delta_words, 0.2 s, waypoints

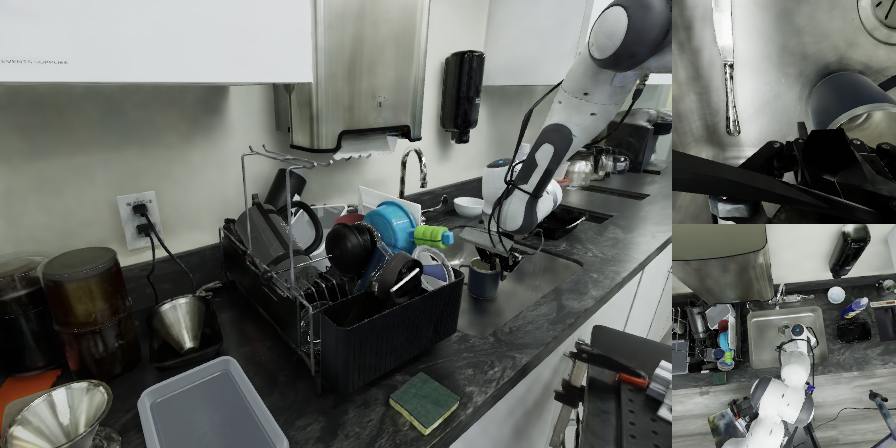R 468 507 929, 18 98 13, -61 1 80, 28. Camera 446, 0 35 94, 100 1 0

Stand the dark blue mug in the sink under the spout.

R right 1 up 13 away 2 tipaway 0 close 28
